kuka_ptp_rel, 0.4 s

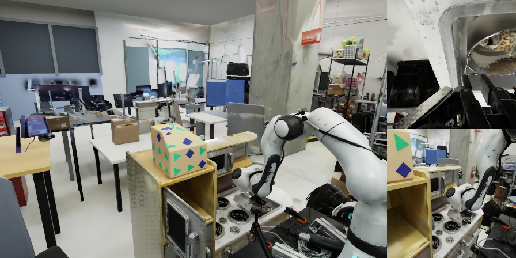R joints -7 58 0 -99 -68 136 145, 574 -185 54, -4 -64 -77, 100 -5 -1, 20. Camera -202 808 853, 81 -52 -26, -54 -84 0

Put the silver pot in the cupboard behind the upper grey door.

PTP_REL {A1 -0.61, A2 2.66, A3 -0.79, A4 2.08, A5 -0.92, A6 1.17, A7 0.35}
GRIP(20.7)
